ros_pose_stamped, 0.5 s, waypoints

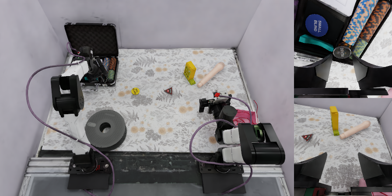R 320 -290 95, 98 11 -15, 13 -99 9, 91. L 497 311 55, 50 -3 -87, 40 -88 26, 60. Camera -181 22 943, 51 1 -86, 0 -100 -2
right_pose: {position: {x: 0.3203, y: -0.2898, z: 0.0948}, orientation: {x: -0.755, y: -0.078, z: -0.651, w: 0.008}}
right_gripper: {position: 0.0910}
left_pose: {position: {x: 0.4967, y: 0.3110, z: 0.0551}, orientation: {x: 0.938, y: 0.234, z: 0.245, w: 0.078}}
left_gripper: {position: 0.0599}

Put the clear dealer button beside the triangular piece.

right_pose: {position: {x: 0.3205, y: -0.2899, z: 0.0951}, orientation: {x: -0.754, y: -0.078, z: -0.652, w: 0.008}}
left_pose: {position: {x: 0.5023, y: 0.3157, z: 0.0634}, orientation: {x: 0.932, y: 0.240, z: 0.263, w: 0.070}}
left_gripper: {position: 0.0595}
